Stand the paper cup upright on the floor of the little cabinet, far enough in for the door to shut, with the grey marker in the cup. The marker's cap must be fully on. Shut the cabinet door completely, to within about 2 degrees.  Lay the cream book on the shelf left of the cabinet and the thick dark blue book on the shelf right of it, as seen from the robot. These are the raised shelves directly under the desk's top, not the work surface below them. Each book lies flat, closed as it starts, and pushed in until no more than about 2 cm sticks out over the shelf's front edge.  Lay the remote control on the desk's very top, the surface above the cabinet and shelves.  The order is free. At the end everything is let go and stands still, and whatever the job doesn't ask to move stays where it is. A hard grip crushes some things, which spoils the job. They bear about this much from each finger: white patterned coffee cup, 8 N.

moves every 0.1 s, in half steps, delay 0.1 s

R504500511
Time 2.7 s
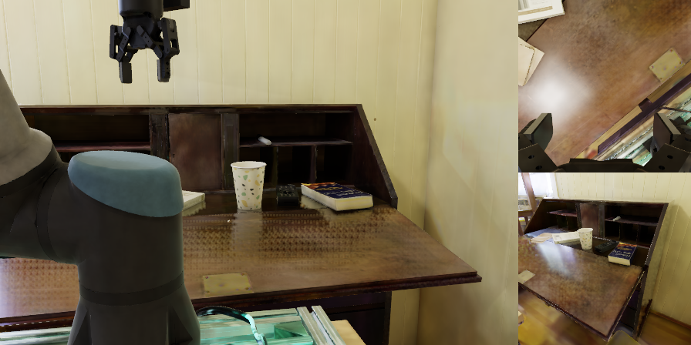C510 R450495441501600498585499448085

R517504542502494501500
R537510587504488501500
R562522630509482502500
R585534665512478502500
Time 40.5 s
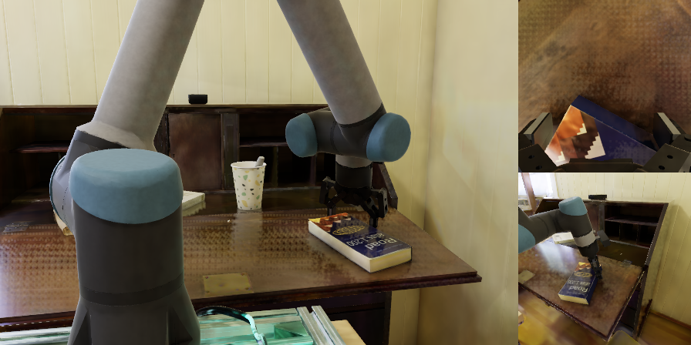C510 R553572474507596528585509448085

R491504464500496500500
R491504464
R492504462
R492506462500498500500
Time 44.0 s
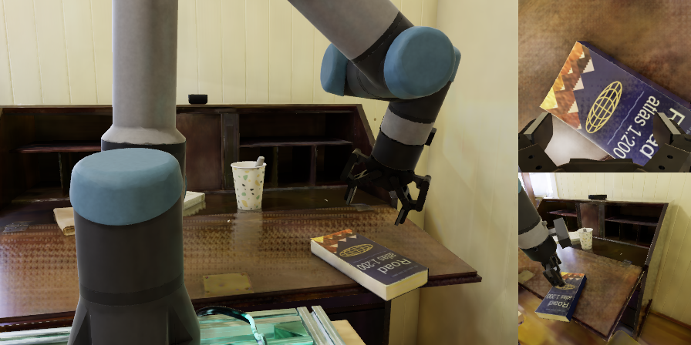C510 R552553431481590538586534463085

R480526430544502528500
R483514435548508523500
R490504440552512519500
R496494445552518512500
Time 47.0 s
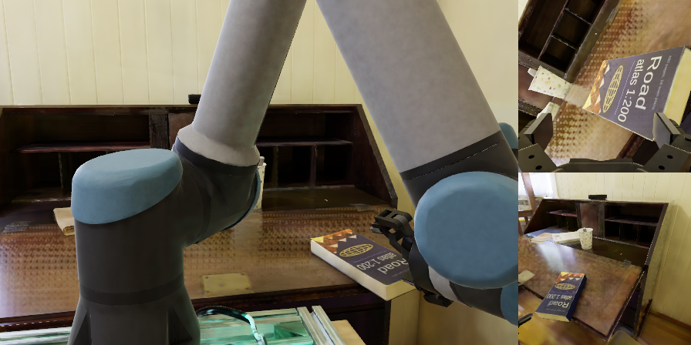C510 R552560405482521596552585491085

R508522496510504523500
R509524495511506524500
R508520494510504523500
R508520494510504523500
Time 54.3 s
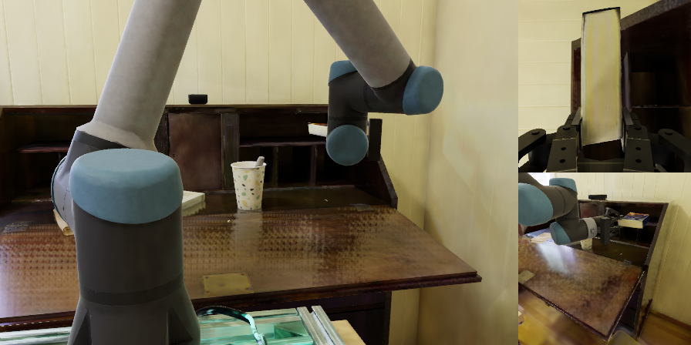C510 R551522518517500599499600500028

R418502611500510500490
R418500598501508498490
R420500582501508498490
R430500567501508498490
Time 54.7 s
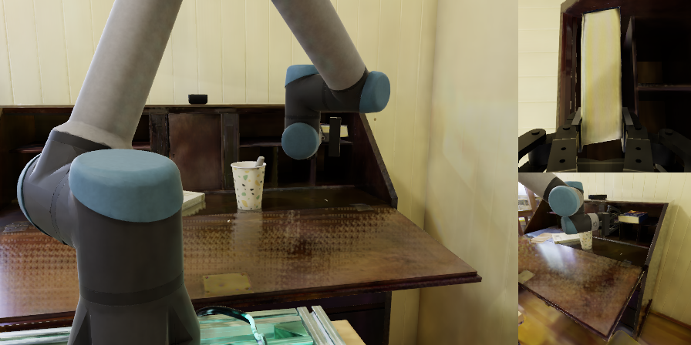C510 R536523538523500597499600500028

R441500553500506500490
R456500539
R473498524
R488498511
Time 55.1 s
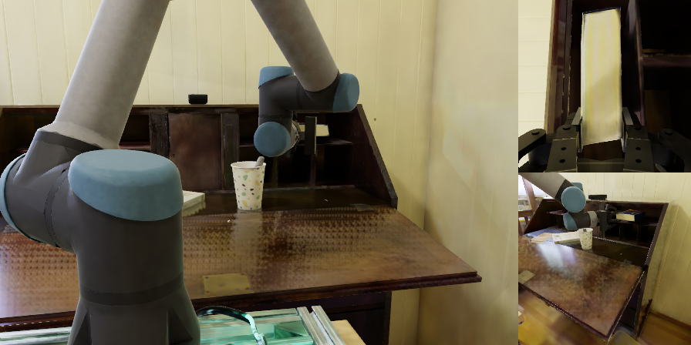C510 R527523546526501597499600500028

R498498506
R502498504
R502498504
R502496504
R502496504
hold
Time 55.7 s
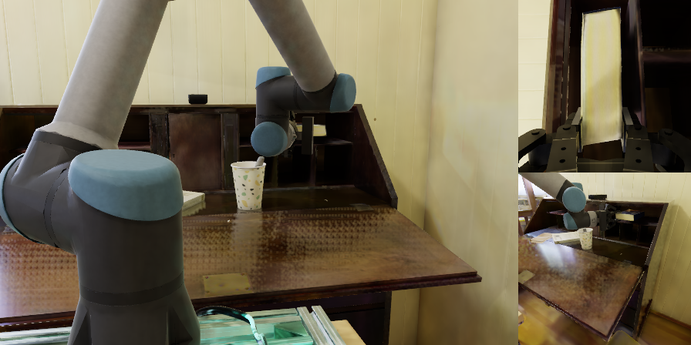C510 R525523547526500597500600500028

hold
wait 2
R498506512
R495512522
R494516529
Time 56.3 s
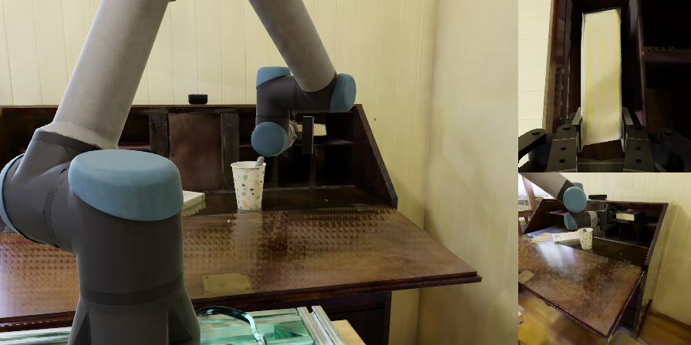C510 R525523548526500597500600500028

R493514528
R495510522
R495514519
R495520519
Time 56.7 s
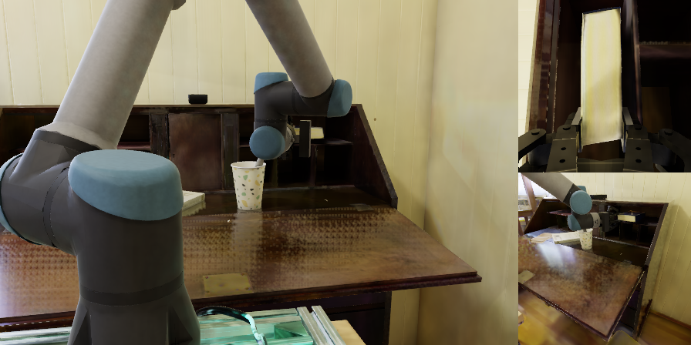C510 R524525553526500597500600500028

R495526522
R494526523
R500500500
R500500500
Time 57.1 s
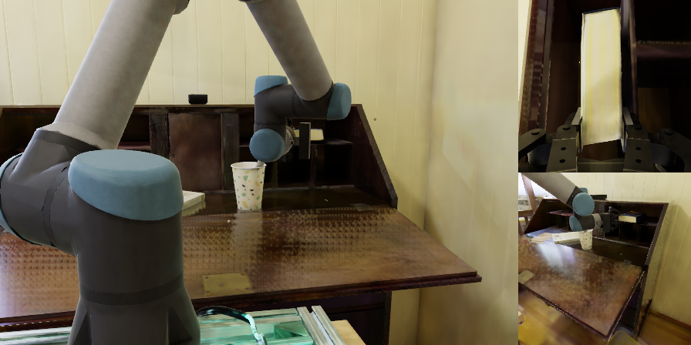C510 R525527556526499596500600501028

R498500483
R496496479
R498498490
R498498490
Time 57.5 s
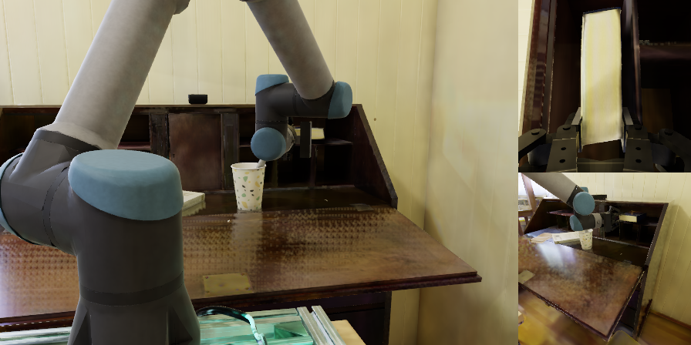C510 R525526555526500597500600500028

R497502495
R497502495
R497484495
R499466494
R498468496
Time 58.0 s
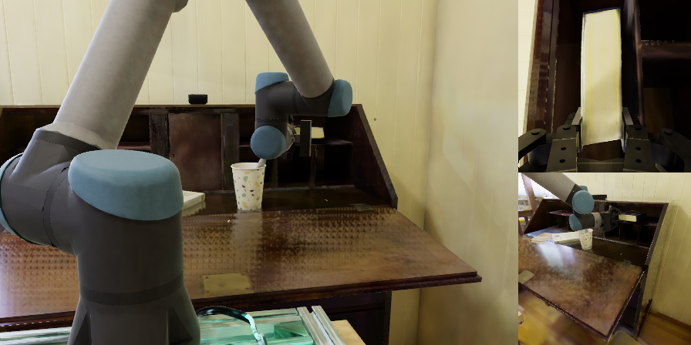C510 R525524554526500597500600500028

R501482498
R510494503
R523496506
R532496508
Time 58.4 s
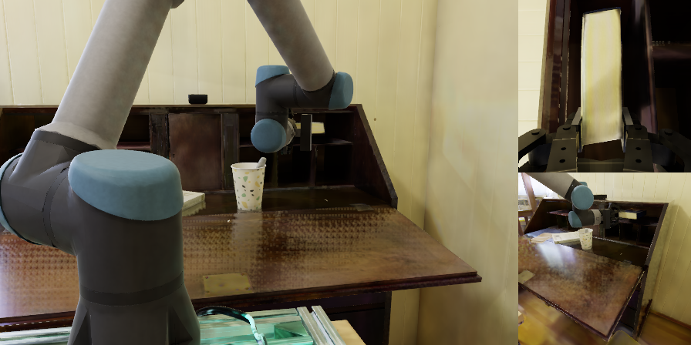C510 R526522554526500597500600500028

R534498509
R534498509
R535500511
R535500511
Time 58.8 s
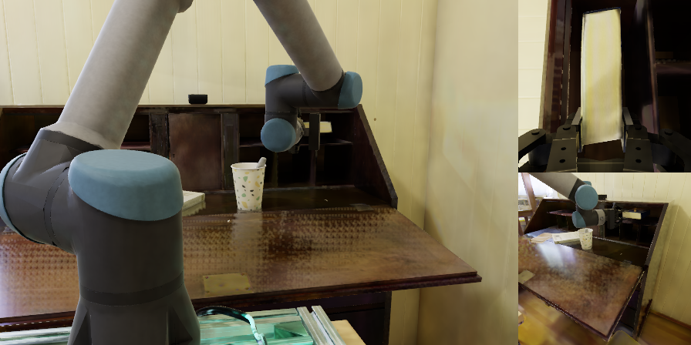C510 R531521556526500597500600500028

R534500509
R526510509
R519522508
R515530510
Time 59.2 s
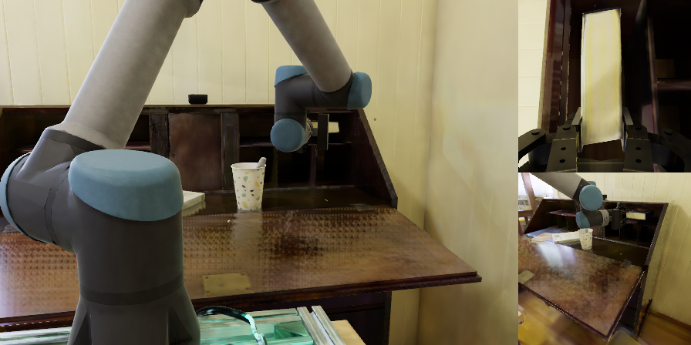C510 R536522557526500597500600500028

R515530510
R516528508
R516530508
R515524507
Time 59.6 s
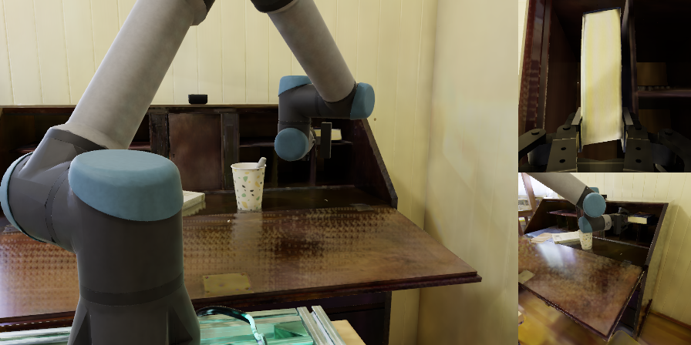C510 R539527559526500597500600500028

R509514505
R506504502
R503502500500502500517
R502502501500502500517
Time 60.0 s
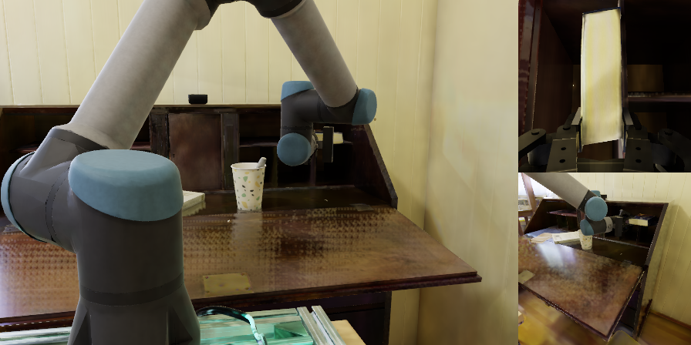C510 R540530559526500597500600500028

R502502501500502500517
R500502500500500500512
hold
hold
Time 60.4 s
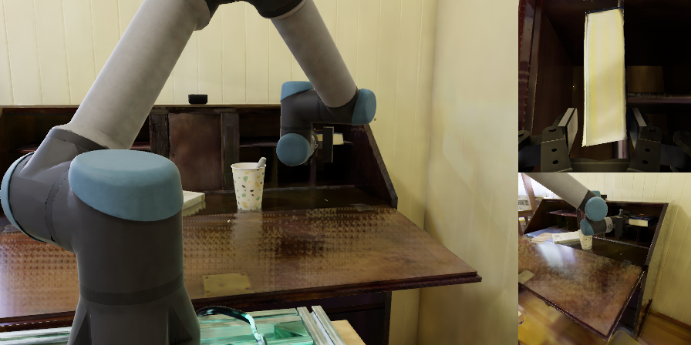C510 R540530559527500596500600500045

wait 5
R509504492499490502500
R517504485499480502500
R521504481500476500500
R520500482500476500500
R522500482500474500500
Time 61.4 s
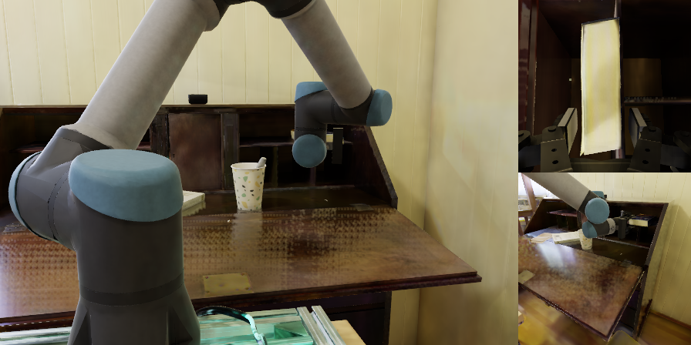C510 R543530557516500599500600500045

R522500482500476500500
R522500482501474498500
R522498482501474498500
R524498483500476500500
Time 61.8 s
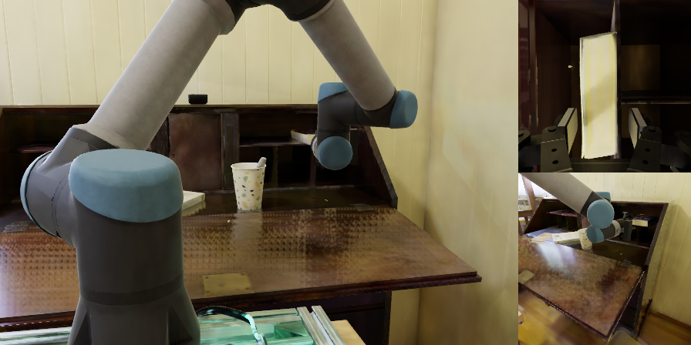C510 R546531554500500600500600500045

R522498482500476500500
R524498481500474500500
R524498481501474498500
R514498489500486500500
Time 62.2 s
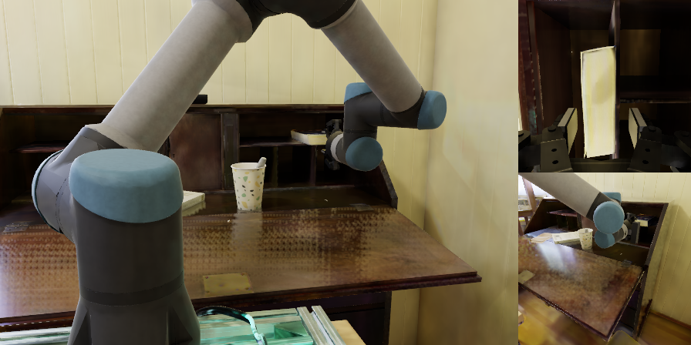C510 R550531550484500599500600499045

R507498498
R502498501500500500460
R502496501501500498460
R502496501501500498460
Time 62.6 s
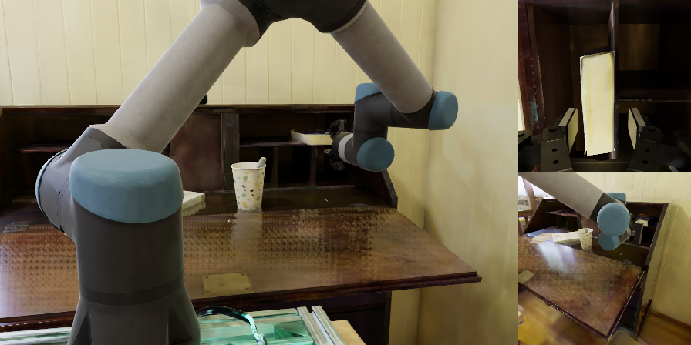C510 R551531549480500598499600499037

R500498500500500500474
R500498500500500500488
hold
hold
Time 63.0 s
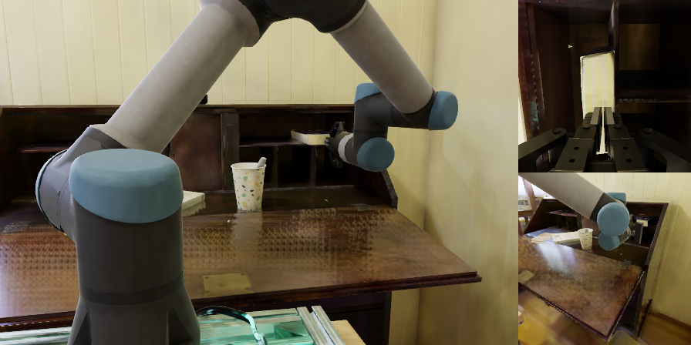C510 R551531549480500598499600499004

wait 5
R498498512
R495498525
R493500533
R491502534
R493504531
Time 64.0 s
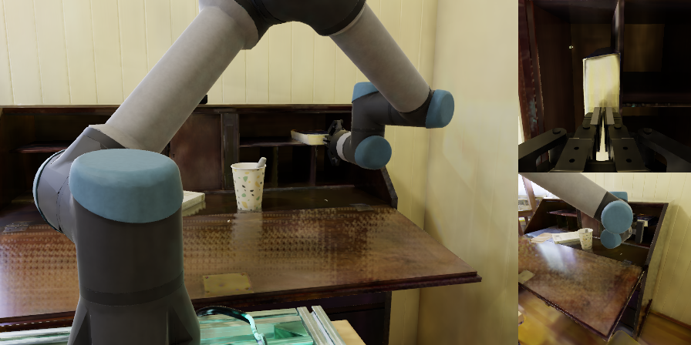C510 R550530553480500598500600500004

R492506532
R493506533
R492506535
R493506533
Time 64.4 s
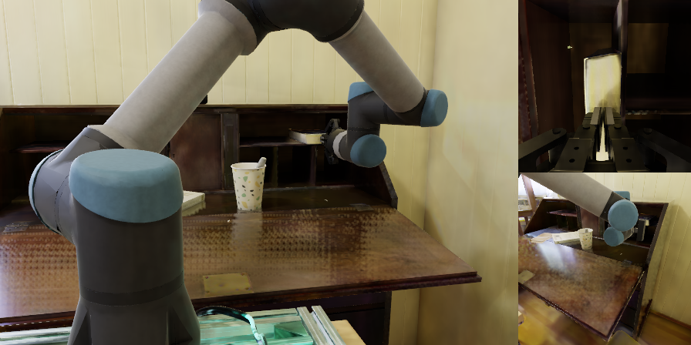C510 R549530559480500598500600500004

R492508532
R494508521
R497508510
R506480461499500502540
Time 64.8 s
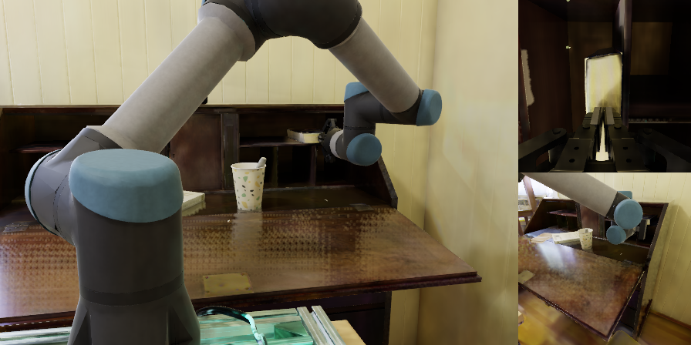C510 R548530563480500598500600500004

R516454420499500502540
R521430388499500502540
R523426390500500500540
R514454429500500500540
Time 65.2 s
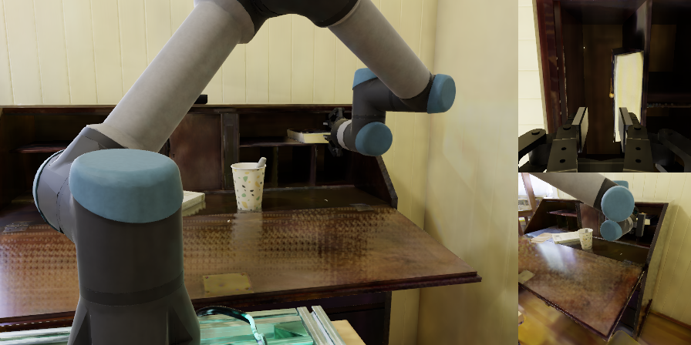C510 R551521550480500598500600500033

R505482468500500500540
R497506497499500502534
R497506497499500502523
R497506497499500502512
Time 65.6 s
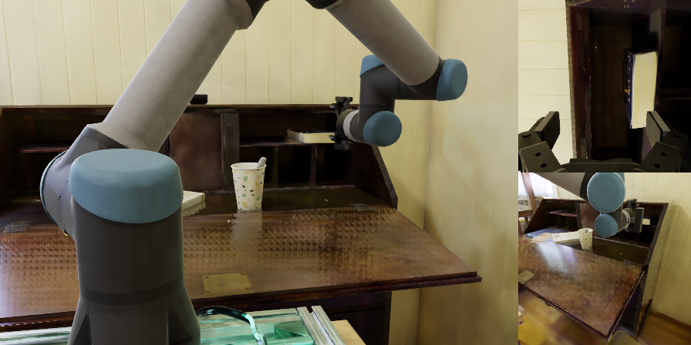C510 R552516544481500598500600500079

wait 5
R494498501501498498500
R475492503505492497500
R447484506509482492500
R417478504513472487500
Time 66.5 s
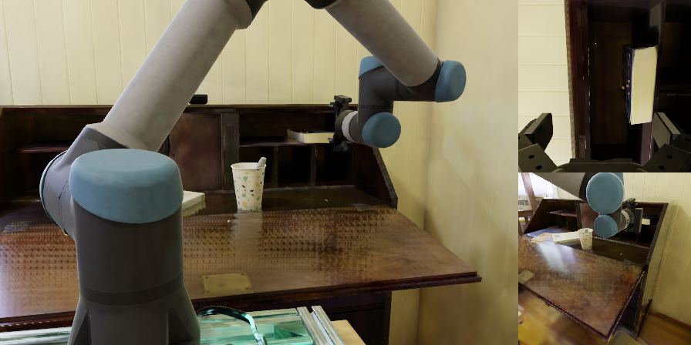C510 R550516544478499598501600501085

R392474503516464480500
R374476496519458477500
R362482489517454473500
R357492479514452470500
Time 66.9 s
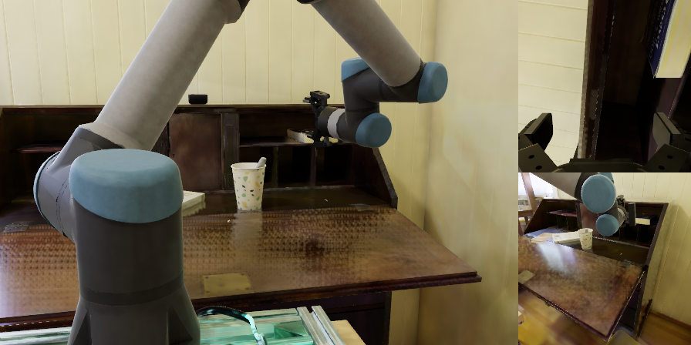C510 R531513544456493590512598513085

R358502472512452466500
R363514466512454463500
R375522463510458462500
R393528464507462462500
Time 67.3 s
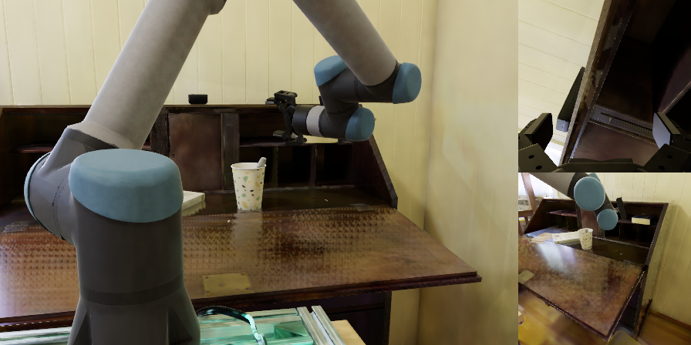C510 R506514539431499573526593526085

R411528467505468465500
R430528472501476470500
R450522480503482477500
R469514488501490486500
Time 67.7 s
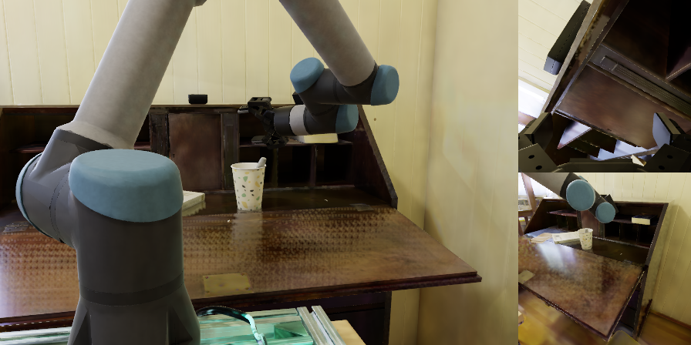C510 R491519533420513559539585535085

R487504494501496493500
hold
hold
hold
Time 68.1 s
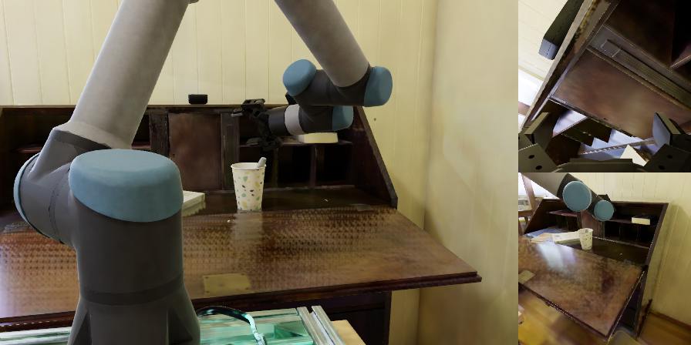C510 R488521532419516556542583536085

hold
R496500502501498498500
R484508500501494496500
R468518498500490490500
R454530496500486484500
R440542495499482479500
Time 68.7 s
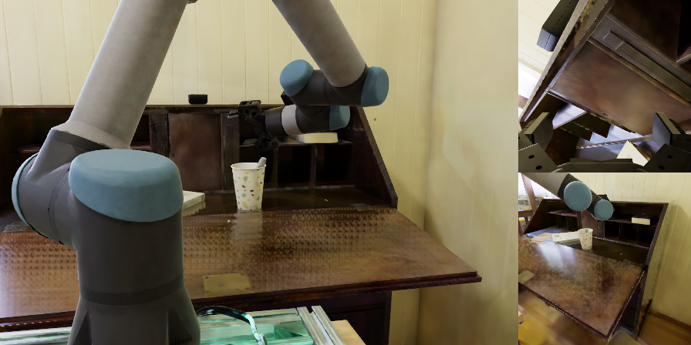C510 R484522531417519553544582538085

R428552493497480475500
R419562491498478470500
R417568492499478466500
R417572492500478462500
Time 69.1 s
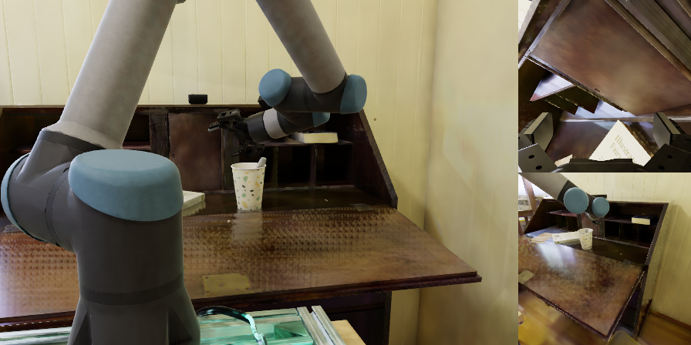C510 R472531530416534542552574544085

R418574493500480459500
R421576495501482457500
R426572499504484457500
R431568503507488457500
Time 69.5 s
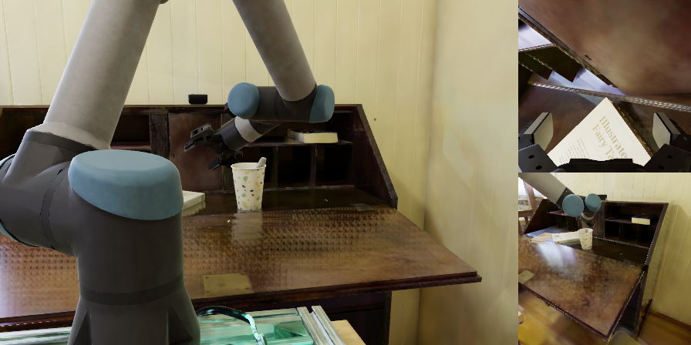C510 R457543529423555533563558552085

R435558507510494456500
R440550508513498459500
R446540510516500461500
R450530511516502464500
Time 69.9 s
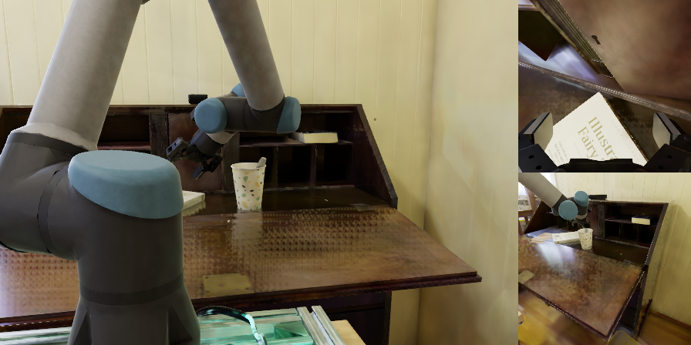C510 R446552531439571535574535558085

R453522513516504467500
R457514512517506473500
R463508511518506478500
R468502508515506484500
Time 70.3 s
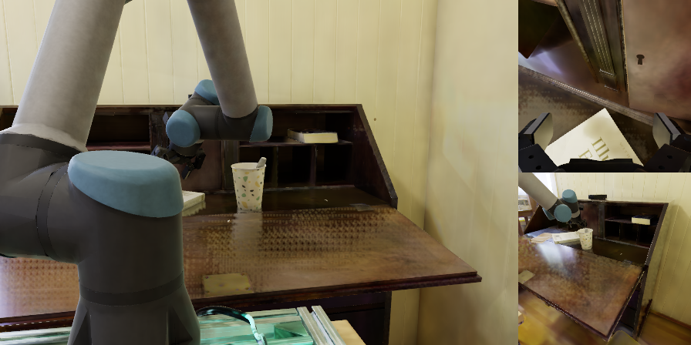C510 R438554533455577545580512559085

R475500505513506487500
R480500502509506489500
R489504501505504494500
R493506499
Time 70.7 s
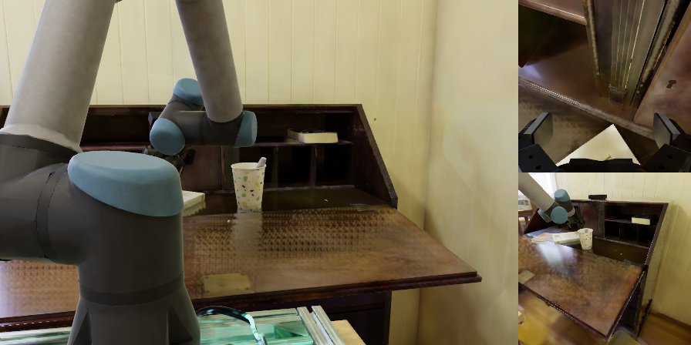C510 R434553534463577553582501557085

R498506499
R498506499
R501506498
R500506497
R500504500
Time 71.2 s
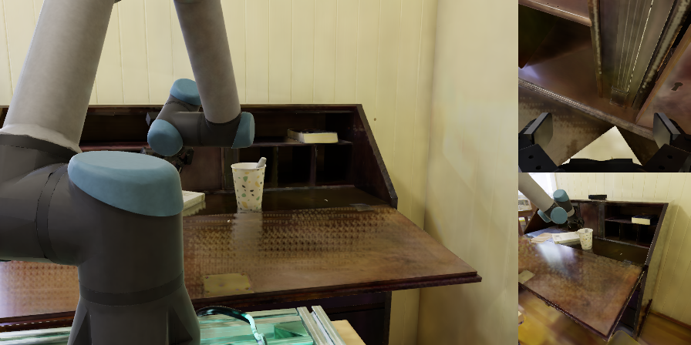C510 R433554534464577553582500557085

hold
hold
hold
hold
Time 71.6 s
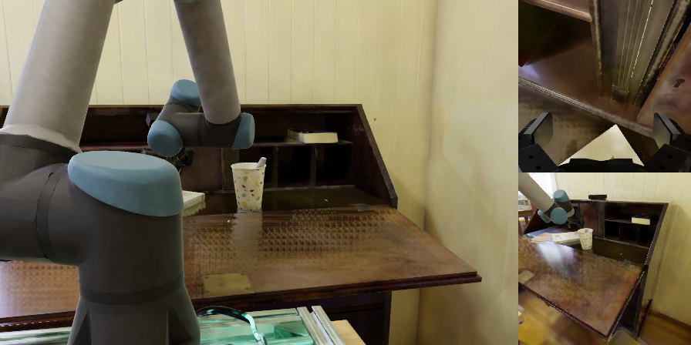C510 R433554534464577553583500556085

R500510500
R500522500
R500532500
R500534500
R500536497
R500536497
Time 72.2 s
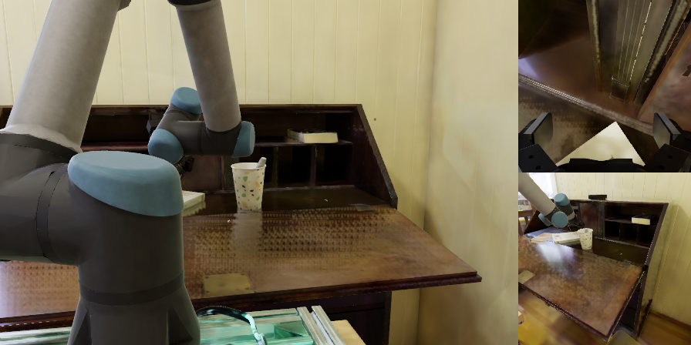C510 R433559535464577553583500556085

R499532494
R504522485
R509514474
R509508476
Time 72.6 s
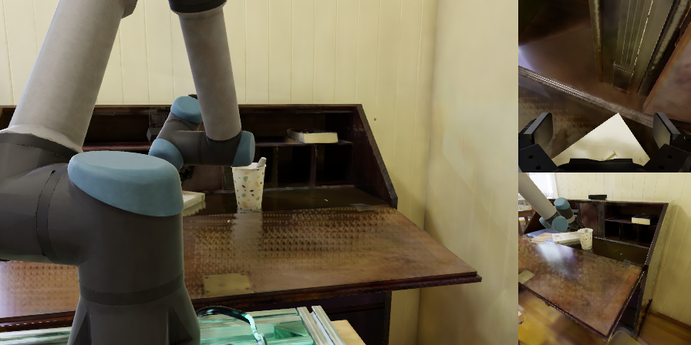C510 R434564533464577553583500556085

R510502478
R512498476
R514496467
R512496469
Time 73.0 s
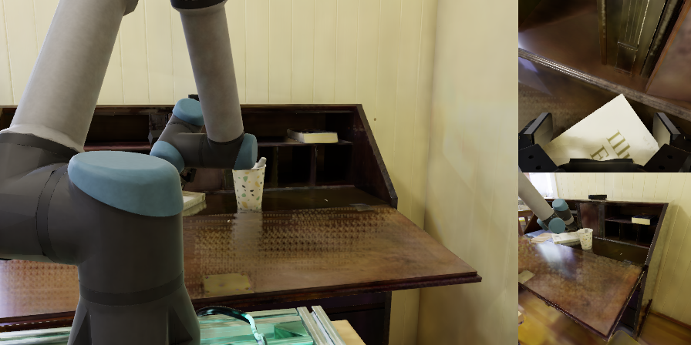C510 R435565529463577553583501556085

R514496470
R514498470
R514498467
R512498469
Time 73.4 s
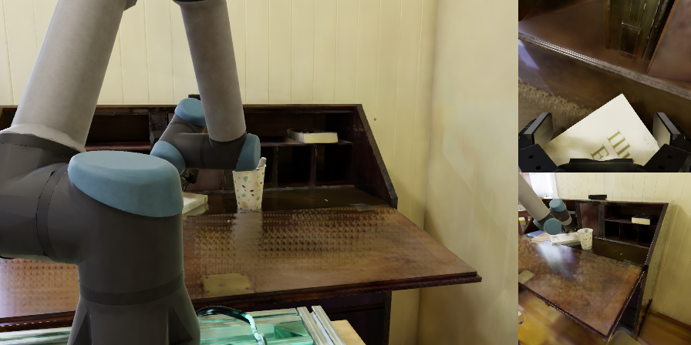C510 R438565524463577553583500557085

R515498469
R515498469
R515498466
R512498469
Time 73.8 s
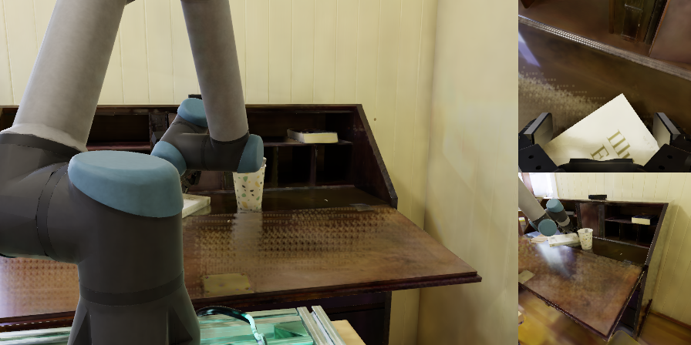C510 R440565519463577553582500557085

R512498469
R512498469
R515498466
R514500470
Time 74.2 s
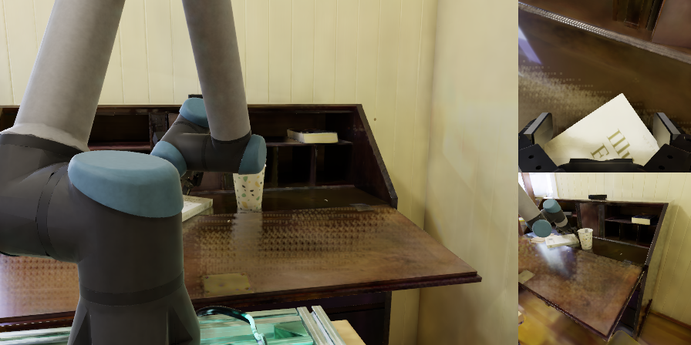C510 R442565514463577553582500557085

R508500481
R503500490
R496460502
R491420508497498497500
